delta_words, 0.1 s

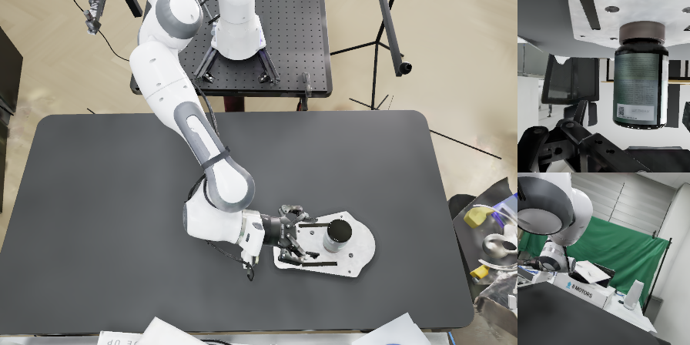R 148 989 317, 94 34 -4, 3 3 100, 88. Camera 1102, 0 89 46, 100 0 0

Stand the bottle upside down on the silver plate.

R left 22 up 23 away 14 tipaway 2 ccw 1 close 1
